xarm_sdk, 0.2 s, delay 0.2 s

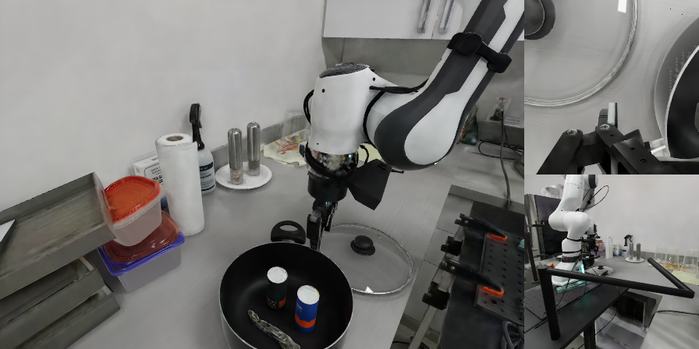R 434 232 131, -1 -2 -100, -17 99 -1, 65. Camera 246 656 523, 56 -68 -48, -77 -64 1
arm.set_servo_cartesian([433.7, 231.5, 130.6, -179.2, -0.4, -170.2])
arm.set_gripper_position(633)

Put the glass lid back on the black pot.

arm.set_servo_cartesian([400.4, 156.2, 126.3, -180.2, -0.1, -164.9])
arm.set_gripper_position(684)
